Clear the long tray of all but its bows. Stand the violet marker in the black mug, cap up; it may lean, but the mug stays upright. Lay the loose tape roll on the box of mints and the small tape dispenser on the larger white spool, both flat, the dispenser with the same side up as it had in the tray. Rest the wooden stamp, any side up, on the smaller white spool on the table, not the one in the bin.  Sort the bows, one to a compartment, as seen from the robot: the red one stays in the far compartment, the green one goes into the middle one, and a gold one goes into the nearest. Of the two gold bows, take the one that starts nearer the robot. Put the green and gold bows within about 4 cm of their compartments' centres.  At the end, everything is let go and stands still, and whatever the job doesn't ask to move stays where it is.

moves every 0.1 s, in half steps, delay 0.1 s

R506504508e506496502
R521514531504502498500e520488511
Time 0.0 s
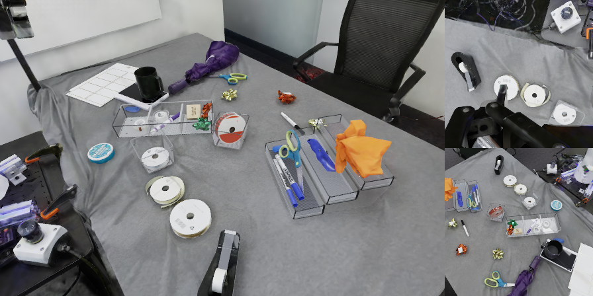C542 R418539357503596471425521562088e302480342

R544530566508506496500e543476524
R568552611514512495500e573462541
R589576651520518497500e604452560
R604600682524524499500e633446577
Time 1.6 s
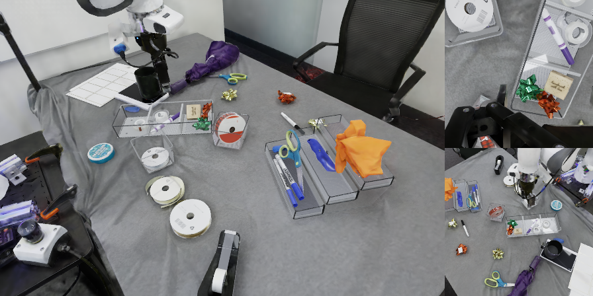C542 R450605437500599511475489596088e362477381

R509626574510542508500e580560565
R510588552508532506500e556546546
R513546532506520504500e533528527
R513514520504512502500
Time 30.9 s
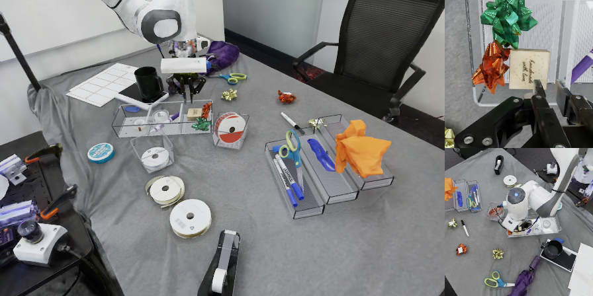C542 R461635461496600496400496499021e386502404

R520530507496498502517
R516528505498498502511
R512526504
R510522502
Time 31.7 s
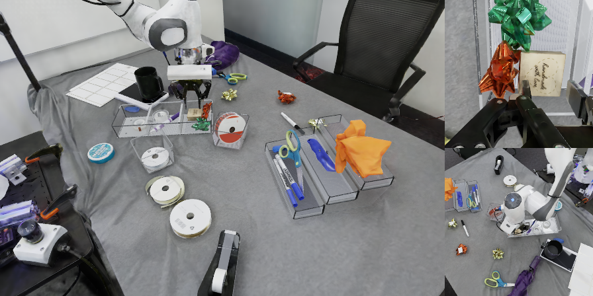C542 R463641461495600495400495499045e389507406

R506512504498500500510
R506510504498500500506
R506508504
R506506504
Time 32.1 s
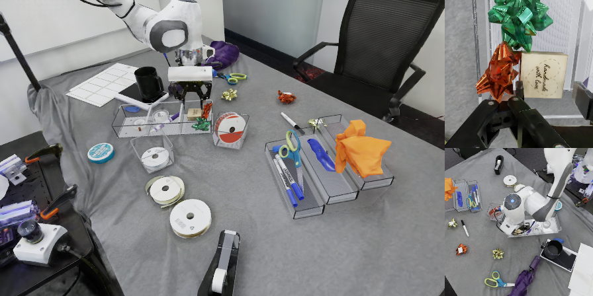C542 R463642461495600495400495499057e390508406

R506504504
R506504504
R504504504
R502504502
hold
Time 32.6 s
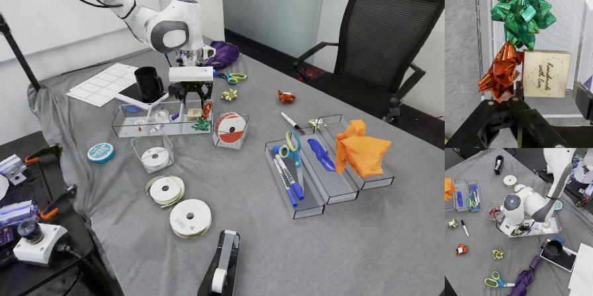C542 R464643462495600495400495499057e390509406

hold
hold
hold
hold
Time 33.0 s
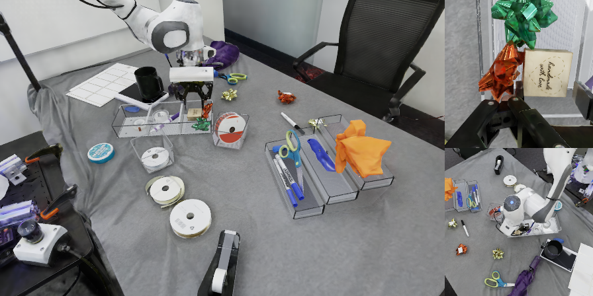C542 R464643462495600494400495498057e390509407

hold
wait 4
R502500500500504500500
R504502498
R504506498
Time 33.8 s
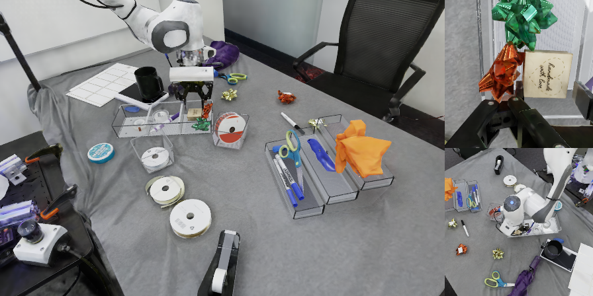C542 R464643462495600494400495499057e390510407

R504508500
R502512502
R502514504
R504516504
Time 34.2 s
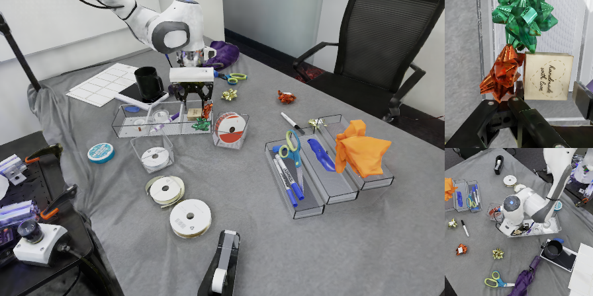C542 R464644461495600493400495499057e390510407

R504516504
R504516504
R504514504
R504514504
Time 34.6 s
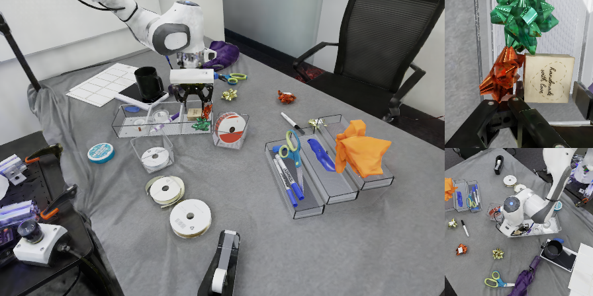C542 R464645461494600493400494499057e391511407

R504512504
R504510504
R504508506
R506508506
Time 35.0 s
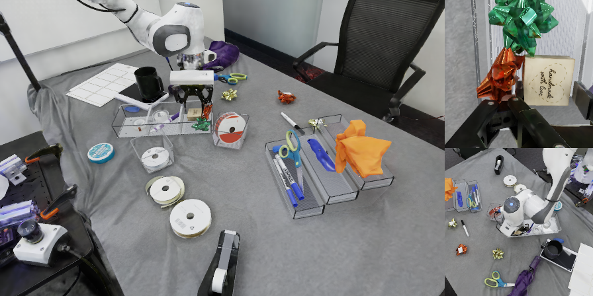C542 R464646461494600493400494499057e391511407

R506506506
R506506506
R506506506
R504506506
R504504504
R504502504
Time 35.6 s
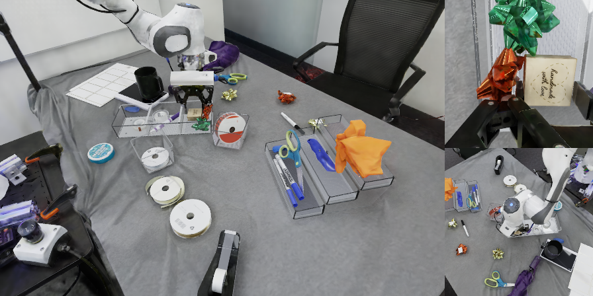C542 R464647461494600493400494500057e391512408

hold
hold
hold
hold
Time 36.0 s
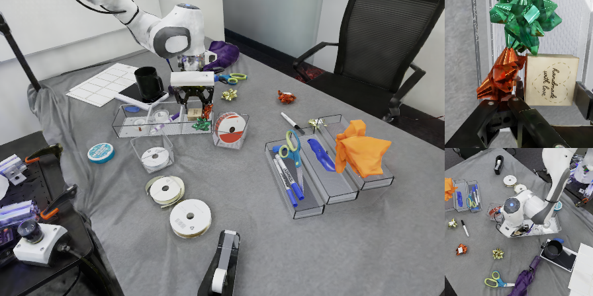C542 R465647461495600494400495500057e391512408

hold
hold
R498500500502500502481
R498500500502500502481
R498500500502500502485
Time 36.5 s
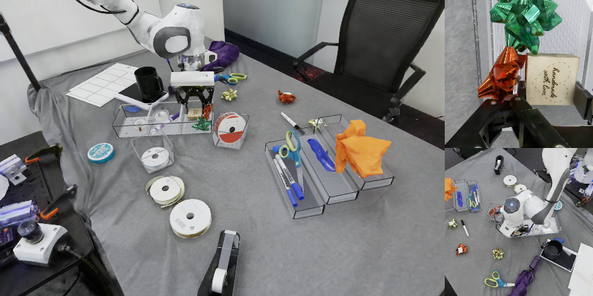C542 R465647462495600494400495500052e391512408

R498502498500500502487
R498502498500500502487
R498502498500500502487
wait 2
R496500496500508502490
R494498496500516502490
R492496494500520500490
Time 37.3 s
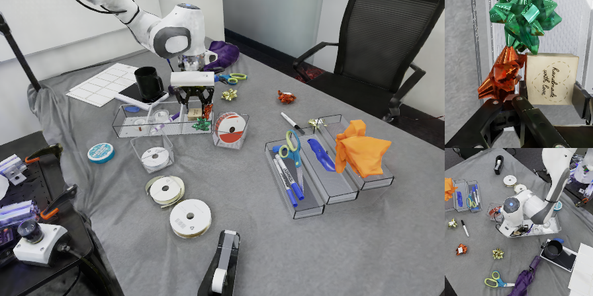C542 R465647462495600495400495502050e391512407

R492494492500522500490
R490492492498518500490
R488488492498512500490
R486480492498508500490
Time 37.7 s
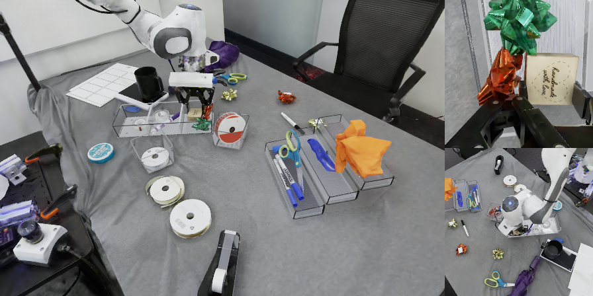C542 R465647461494600496401494510050e391512407

R486474492
R484464489
R482454487
R481442485
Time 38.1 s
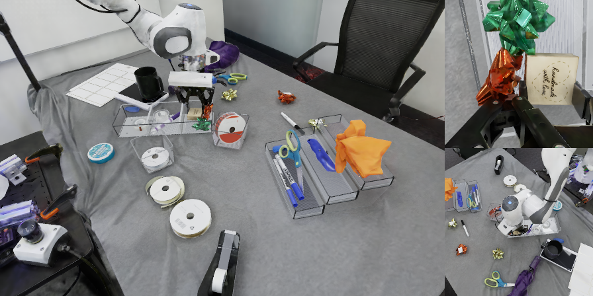C542 R465646462494600496401494511050e391511407

R477434483
R475426481
R473422481
R471418479
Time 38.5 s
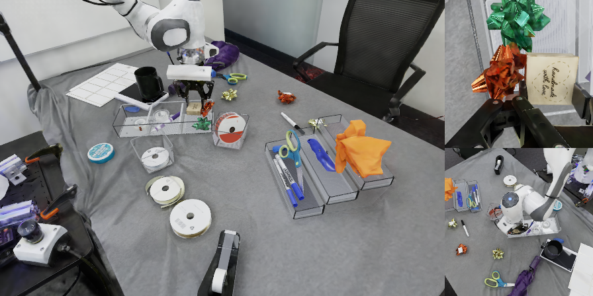C542 R465640462495600497401495511050e389508406

R471414479
R471434479
R473454479
R473474479494502502490
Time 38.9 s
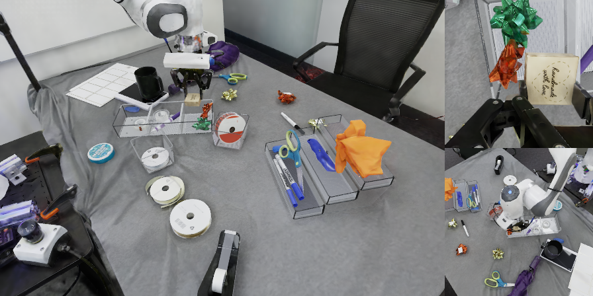C542 R465631462495600497401495511050e387503404

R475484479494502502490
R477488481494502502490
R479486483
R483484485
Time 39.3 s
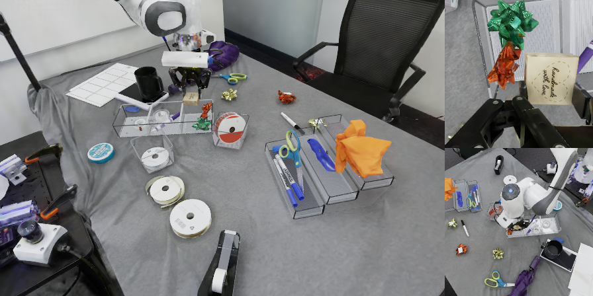C542 R464630461494600497401495512050e386501403

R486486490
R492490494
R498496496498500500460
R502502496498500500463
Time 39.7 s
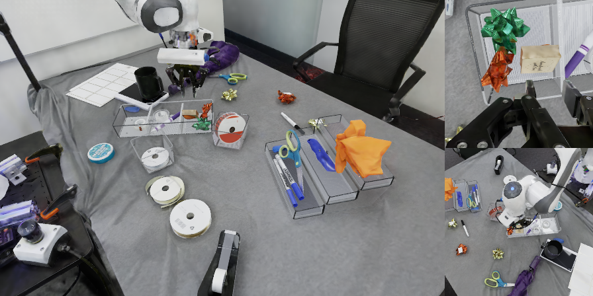C542 R461627459494600495401494513037e384499402

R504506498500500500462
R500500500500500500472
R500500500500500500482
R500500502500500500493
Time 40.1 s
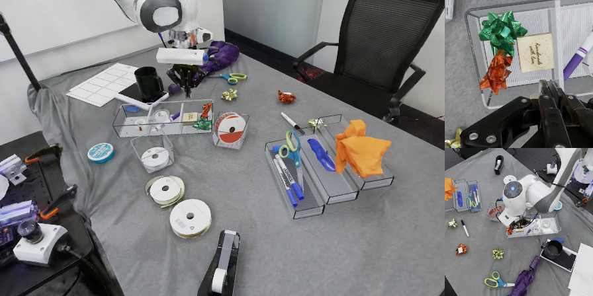C542 R461627459493600495401494513004e384499402

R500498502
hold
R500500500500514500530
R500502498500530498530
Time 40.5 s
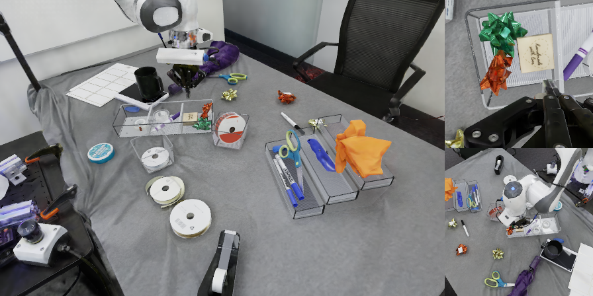C542 R461628459493600494401494514002e384499402

R498504496500542498526
R498504496502548496516
R498504498504550496536
R498504502506552496530
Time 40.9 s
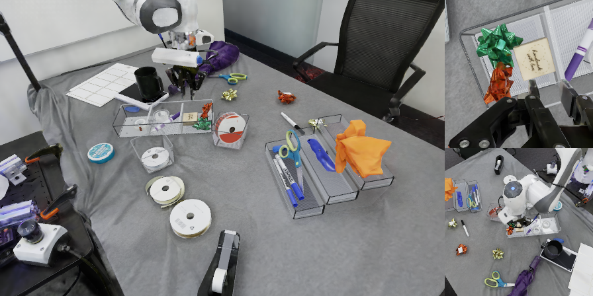C542 R461628457493600493405496532032e383498403

R500506502506552494527
R500506502506552494516
R502506502506552494507
R500506504506552494500
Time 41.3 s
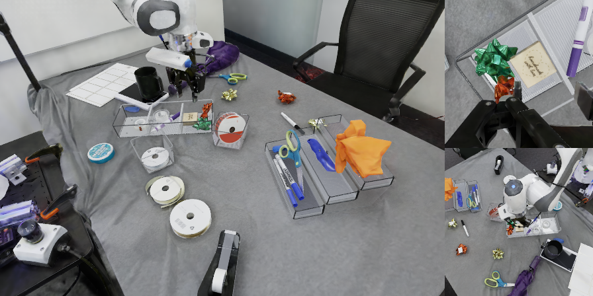C542 R460629455493600495417497555060e382498403

R502506504506552494500
R502506502506552492500
R502506502506554492500
R502506502504554494500
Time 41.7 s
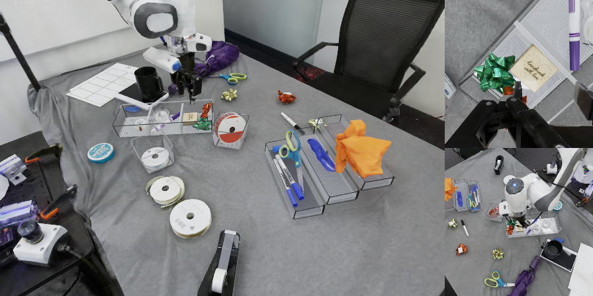C542 R460629454494600496433499575060e381497404

R500506502504554494500
R502506502506552494500
R502508502506552492500
R502508500506552492500
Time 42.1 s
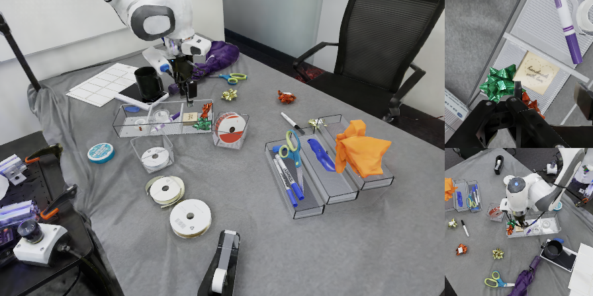C542 R460630453496600497455501589060e379497405

R502506500504552494500
R502506500504552494500
R502506500504552494500
R502506500506552492500
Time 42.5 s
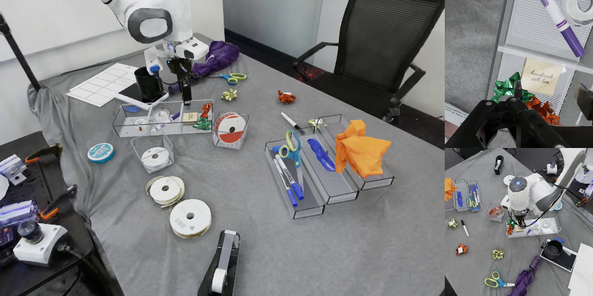C542 R459631452497600497479502598060e378496406

R504516502506538494500
R506528506506524496500
R508536508506512496500
R512542510504506496500
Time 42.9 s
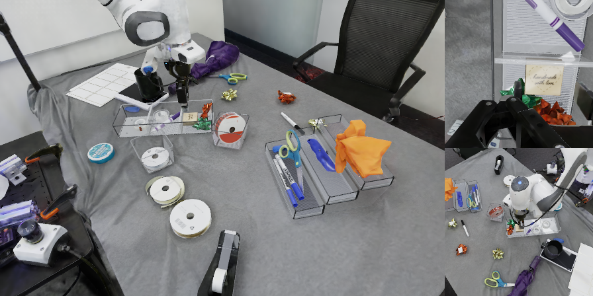C542 R459632452498600498497502600060e377496407

R512540510504504496500
R514540512
R513538514504502496500
R513536516504502496500
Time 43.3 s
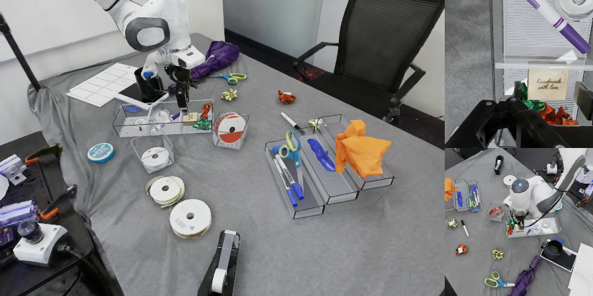C542 R458636451498600498498502600060e377498408

R513530518506502496500
R513532518506502498500
R513532516506502498500
R513528516506502498500
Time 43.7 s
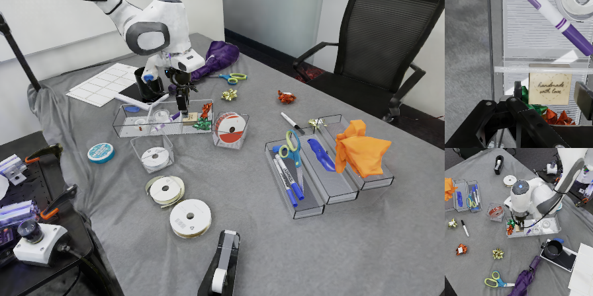C542 R458638451498600498499502600060e378499409

R513526516506500496500
R513524516506500496500
R513522516506500496500
R513520514506500498500
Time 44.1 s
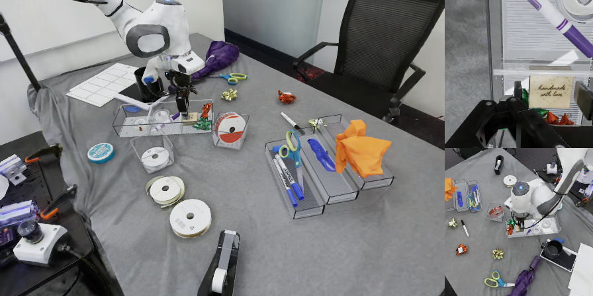C542 R458640451499600498499502600060e378500410

R513518514506500498500
R513516514506500498500
R513516514506500498500
R512516512
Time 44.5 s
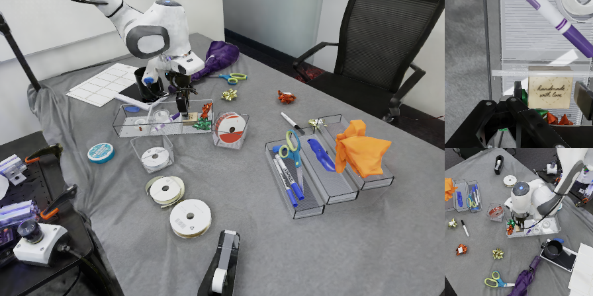C542 R458641451499600498500502600060e379500410

R512512508
R510506504
R508502502
R504498502
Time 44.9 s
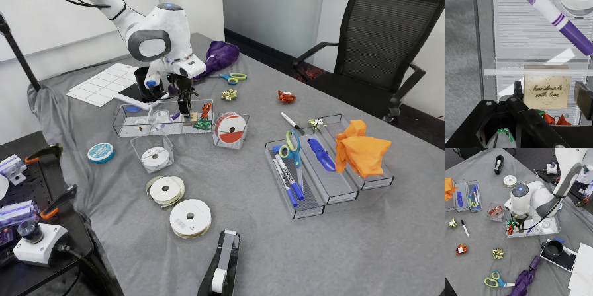C542 R459643452499600500499500600060e380502411

hold
R496496500
R496498500
R496498498
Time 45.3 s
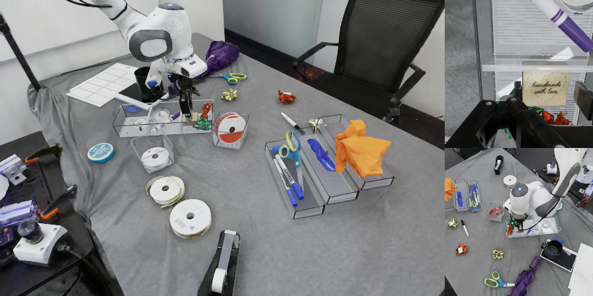C542 R460643453500600500499500600060e380502410

R496498498
R496498498
R496498498
R496498498
R496498498
R492502496
R488506494498502502500
R488510494
R490514496
R492518498
R496520500
R498522500
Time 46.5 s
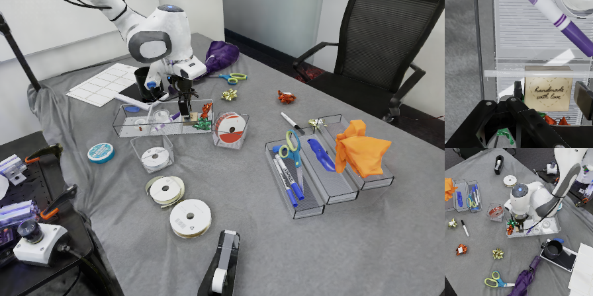C542 R459644452499600500499500600060e380502411

R500522500
R502520502
R504518504
R506516504
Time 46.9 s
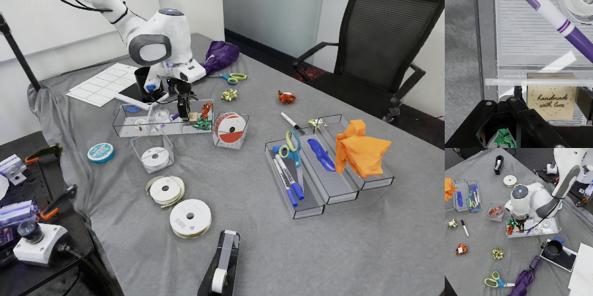C542 R458646451498600499499501600060e381503411

R508514504
R508510504
R508508504
R508508504
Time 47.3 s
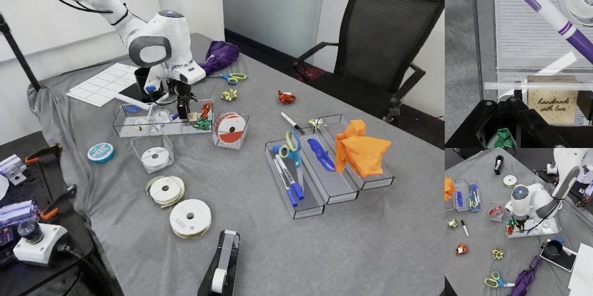C542 R457647451497600499499501600060e381504412

R510508504
R508506504
R506506502
R504502502
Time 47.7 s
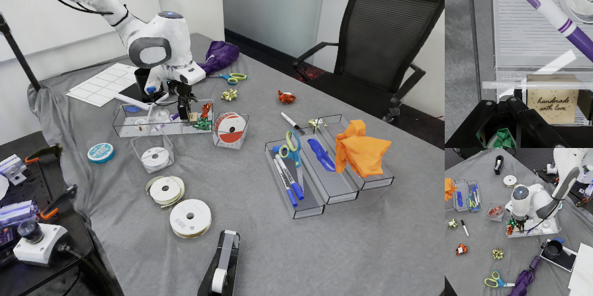C542 R458648452499600499499501600060e381504412

hold
hold
hold
hold
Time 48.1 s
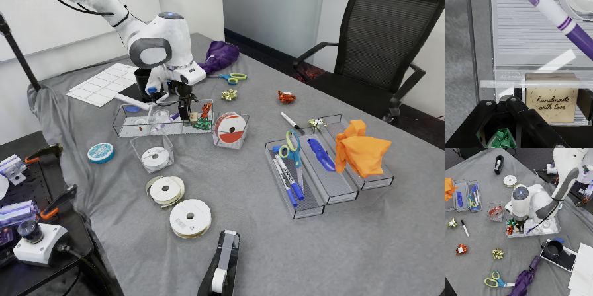C542 R459648452499600500499500600060e381505412

hold
hold
R498500500500500500478
R498502500500500500478
R498502500500500500482
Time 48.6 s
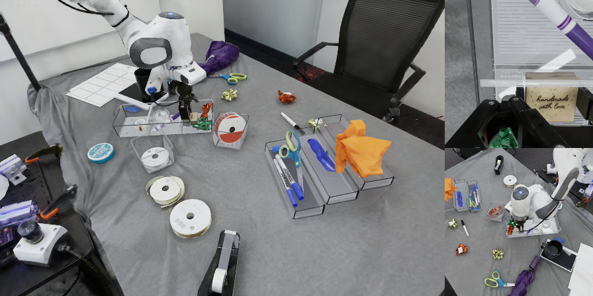C542 R459648452499600500500500600054e381505412

R498502498500500500486
R500502498500500500486
R500502498500500500486
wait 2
R500488498
R502474498
R502442498
R502412498
R500380498
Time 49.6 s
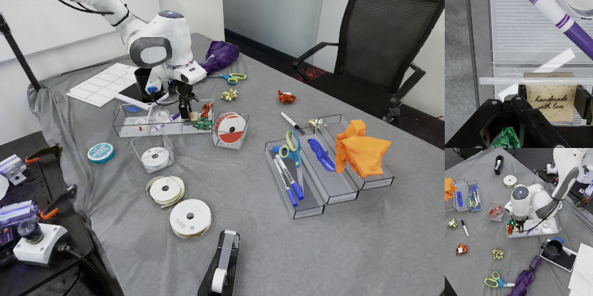C542 R460646453500600500500500600052e381504411

R492360494
R486362490
R478370487494500502490
R475410483494500502490
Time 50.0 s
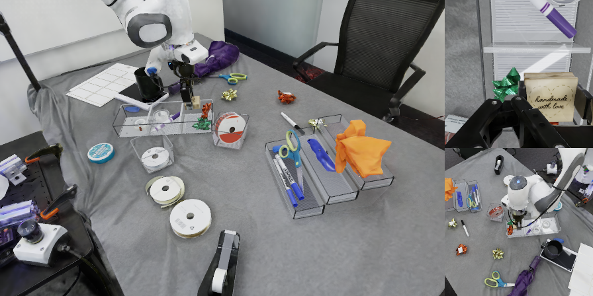C542 R463630454501600502499498600052e377497407

R473446483494502504490
R473474481492502504490
R477488481492502504490
R479488483492500502490
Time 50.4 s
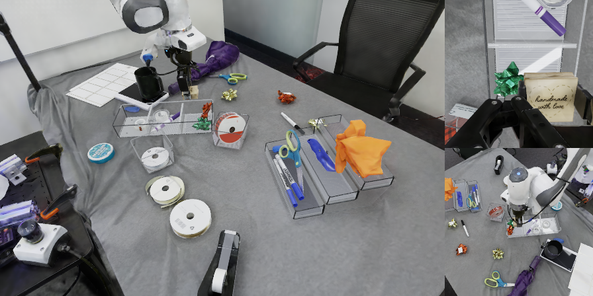C542 R462623454500600503499497600052e374492404

R483486485492500502490
R484484489494500502490
R488486494
R492490496
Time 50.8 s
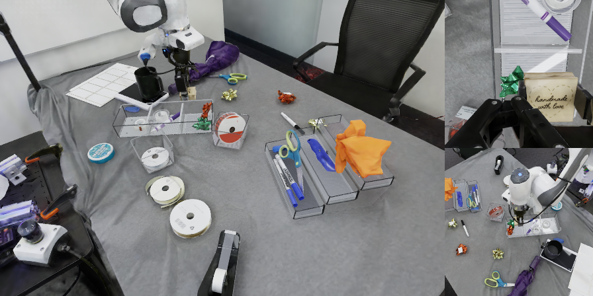C542 R460622453500600500499500600052e373492404

R498496496
hold
hold
hold
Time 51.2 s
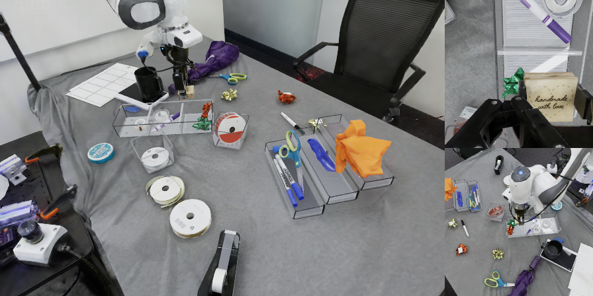C542 R459621452499600499500501600052e372491404

hold
R502502502
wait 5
R506504488500502500490e504500494
R514506448500510500490e511492476
R522512391500520500490e518482451
R524514327502532502490e523470419
R518512279504540500490e518458391
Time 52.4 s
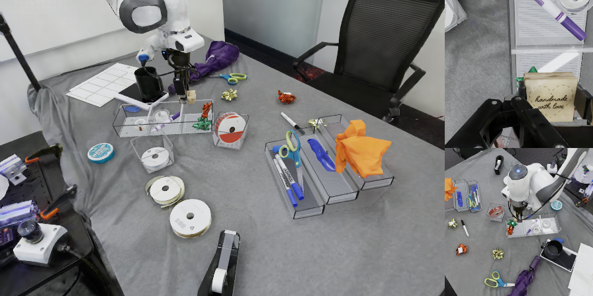C542 R461623444498600498505502600052e374490401

R497506252506546498490e505448370
R471500247506548496490e485442363
R445496260506546494490e465440367
R428492287504544494490e448444382
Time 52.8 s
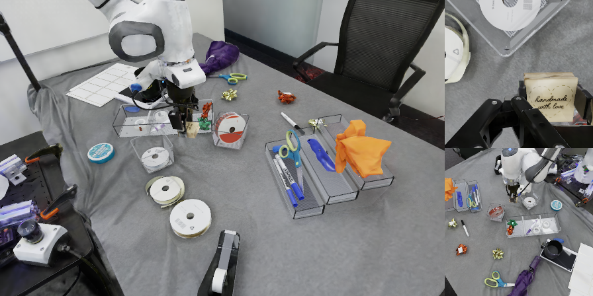C542 R463626406496600498527503596052e377486385

R420490323502538492490e442450402
R425488367502532492490e441458426
R441488418502522492490e450468452
R463488463502514492490e463478475
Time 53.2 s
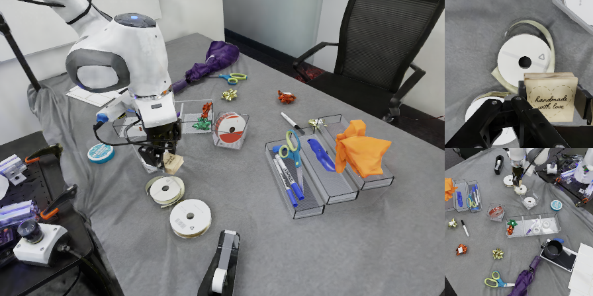C542 R453627377497600499544502590052e373480371

R482488491502506494490
R494490506502504494490
R500492506500502494490
R502492502500502494490
